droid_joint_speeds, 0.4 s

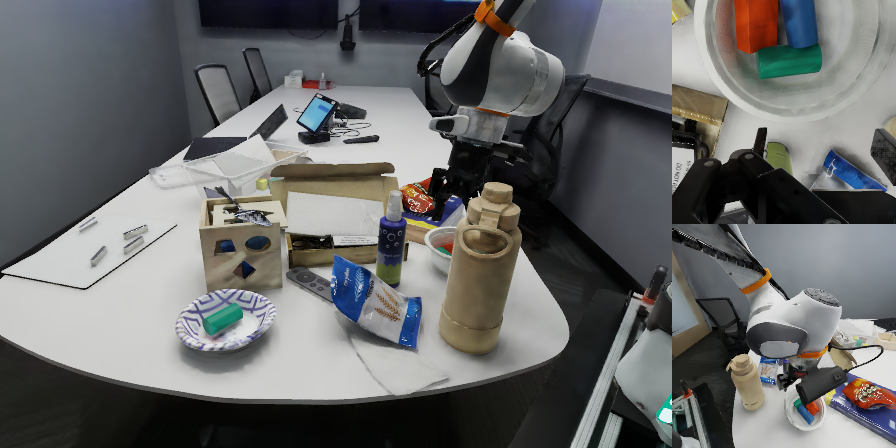R joints 18 -2 -37 -154 22 150 -110, 384 -99 116, 3 20 -98, -95 32 4, 76. Camera 78 566 448, 61 -67 -43, -73 -68 2

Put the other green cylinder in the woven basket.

[-0.07, 0.15, 0.03, 0.03, 0.28, 0.02, -0.42, 0.13]
